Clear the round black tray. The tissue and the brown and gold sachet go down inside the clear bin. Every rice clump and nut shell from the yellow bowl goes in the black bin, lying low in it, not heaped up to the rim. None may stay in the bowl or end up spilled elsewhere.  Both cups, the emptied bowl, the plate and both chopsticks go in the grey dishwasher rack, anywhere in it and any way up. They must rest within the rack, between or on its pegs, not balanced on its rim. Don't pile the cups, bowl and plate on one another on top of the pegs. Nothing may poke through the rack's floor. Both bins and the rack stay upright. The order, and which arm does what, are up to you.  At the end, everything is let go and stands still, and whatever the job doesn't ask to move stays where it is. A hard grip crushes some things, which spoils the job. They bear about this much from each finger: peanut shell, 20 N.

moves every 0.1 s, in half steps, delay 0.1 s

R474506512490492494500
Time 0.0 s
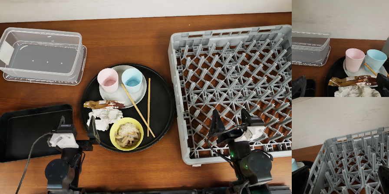C569 R560677308487505599597523511093 L445680303500511599600492501093

R446512525483484488500
R430514537477480481500
R433500540481482478500
R449488536487488480500
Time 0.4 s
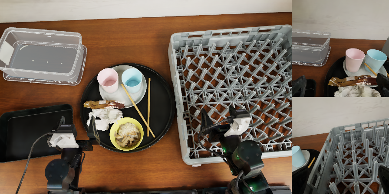C569 R550683313476522595596518520093 L445680303500511599600492501093

R447486537490488482500
R440484541490486482500
R445482539493486485500
R442482540490484484500
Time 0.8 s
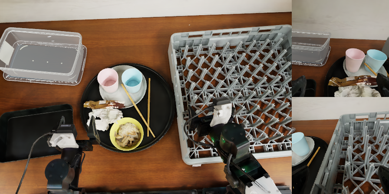C569 R540686318471537588596511527093 L445680303500511599600492501093

R434486542488482484500
R437482539491482486500
R435490538488480484500
R427494537486478483500
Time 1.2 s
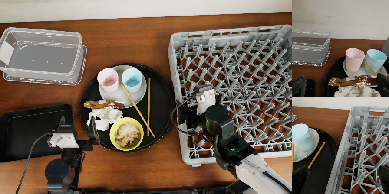C569 R531687324468549581594505534093 L445680303500511599600492501093

R432490536489478486500
R428490537489478488500
R423492538485476487500
R426494534487478489500
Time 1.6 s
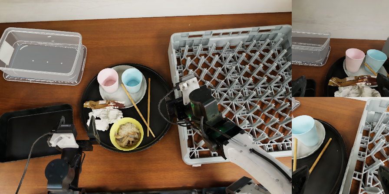C569 R521690329465562571590501543093 L445680303500511599600492501093

R424492536487476489500
R422496536484474485500
R428494535487476489500
R424494536487474489500
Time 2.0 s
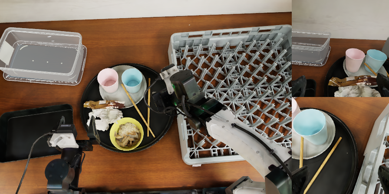C569 R511691335464573559585500553093 L445680303500511599600492501093

R420496537485474487500
R424496536488476491500
R424498534488476491500
R429498531487476489500
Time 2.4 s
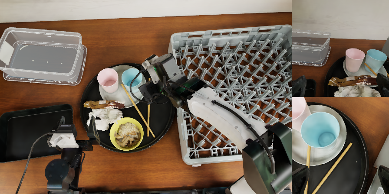C569 R501693340465582546579500561093 L445680303500511599600492501093

R430498533490478490500
R444498523493482496500
R453498519495484497500
R458498516495486497500
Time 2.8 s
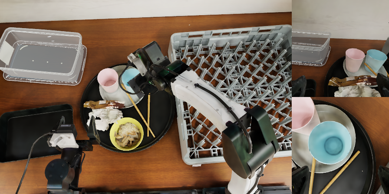C569 R494694344467587537574500567093 L445680303500511599600492501093

R458498516495486497500
R462500513495488497500
R466500512496490499500
R467500510498490499500
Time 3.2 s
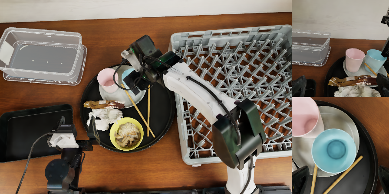C569 R490694346468589532571500570093 L445680303500511599600492501093

R469502509498490499500
R469502509496490499500
R475502506498492500500
R479502505500494502500
